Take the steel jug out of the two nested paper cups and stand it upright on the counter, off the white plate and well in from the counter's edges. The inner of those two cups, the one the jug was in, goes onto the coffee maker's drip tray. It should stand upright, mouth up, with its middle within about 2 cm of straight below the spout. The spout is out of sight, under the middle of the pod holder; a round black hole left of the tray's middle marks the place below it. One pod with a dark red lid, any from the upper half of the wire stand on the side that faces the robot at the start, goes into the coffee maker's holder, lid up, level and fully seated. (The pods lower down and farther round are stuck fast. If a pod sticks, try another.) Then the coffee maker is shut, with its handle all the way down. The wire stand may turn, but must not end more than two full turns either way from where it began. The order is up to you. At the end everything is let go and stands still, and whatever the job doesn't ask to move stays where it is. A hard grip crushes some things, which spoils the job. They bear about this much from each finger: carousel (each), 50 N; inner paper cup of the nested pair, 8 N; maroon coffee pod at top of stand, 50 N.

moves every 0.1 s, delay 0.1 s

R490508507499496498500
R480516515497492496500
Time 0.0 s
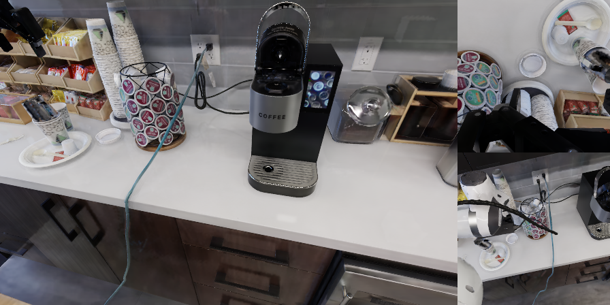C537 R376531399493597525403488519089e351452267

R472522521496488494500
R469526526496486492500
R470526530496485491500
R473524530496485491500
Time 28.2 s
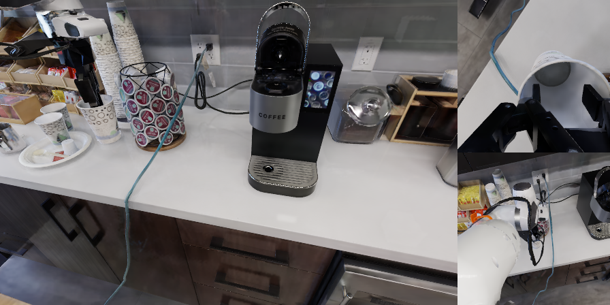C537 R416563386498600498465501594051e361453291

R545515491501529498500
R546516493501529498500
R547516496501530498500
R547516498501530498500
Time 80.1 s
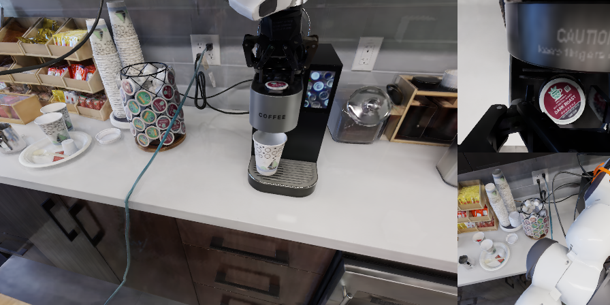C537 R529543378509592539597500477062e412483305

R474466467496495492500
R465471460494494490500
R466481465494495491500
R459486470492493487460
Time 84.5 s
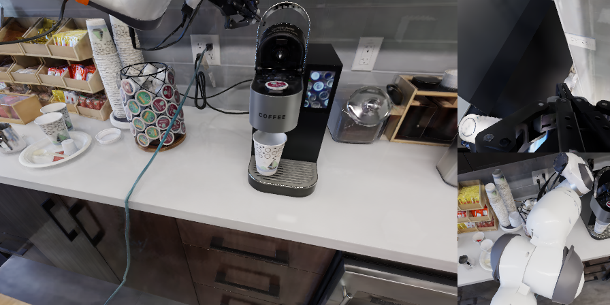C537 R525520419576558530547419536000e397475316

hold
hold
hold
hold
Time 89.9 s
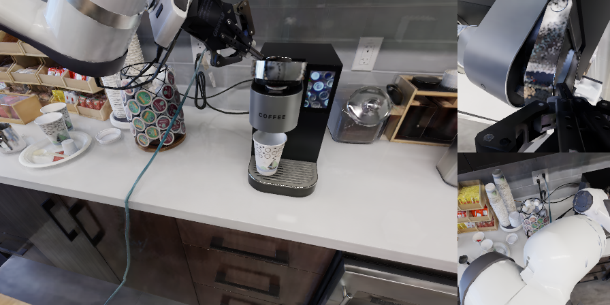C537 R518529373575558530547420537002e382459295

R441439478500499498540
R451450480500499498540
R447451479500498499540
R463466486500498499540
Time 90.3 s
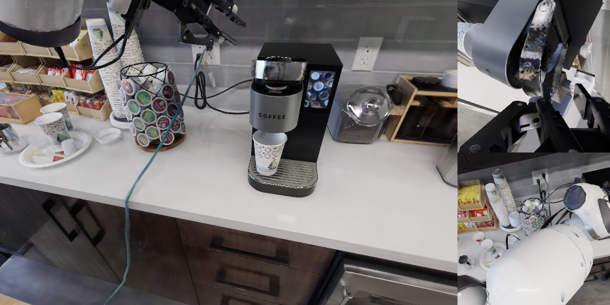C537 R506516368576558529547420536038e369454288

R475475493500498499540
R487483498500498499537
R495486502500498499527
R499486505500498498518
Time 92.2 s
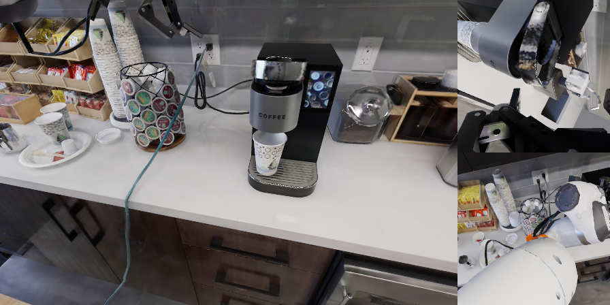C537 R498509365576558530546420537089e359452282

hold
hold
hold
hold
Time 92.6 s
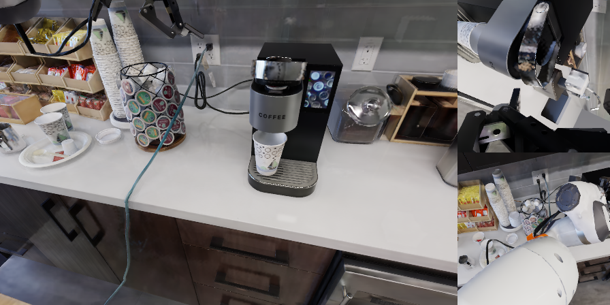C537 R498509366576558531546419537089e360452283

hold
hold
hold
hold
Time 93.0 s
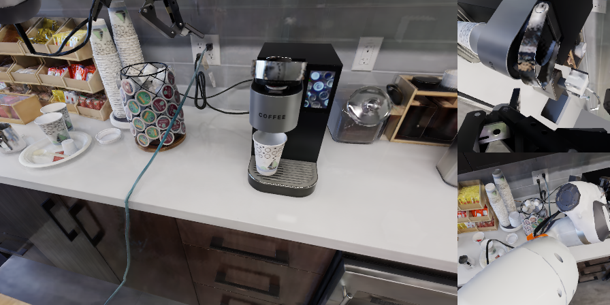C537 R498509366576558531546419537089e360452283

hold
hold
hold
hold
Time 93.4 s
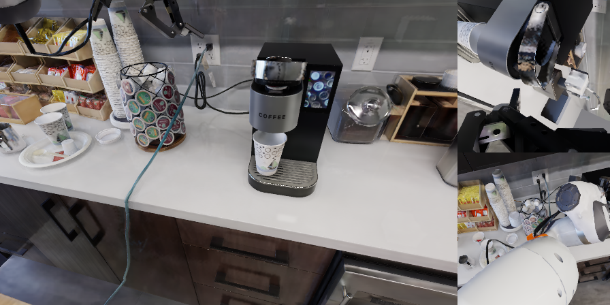C537 R498509366576558531546419537089e360452283

hold
hold
hold
hold
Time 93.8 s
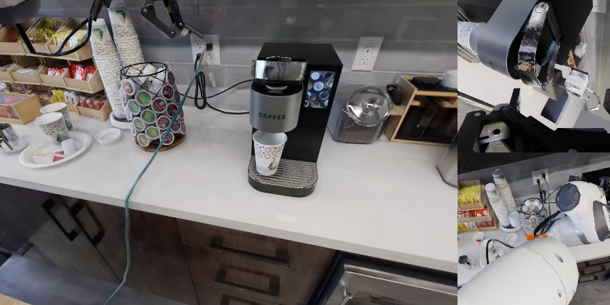C537 R498509366576558531546419537089e360452283

done
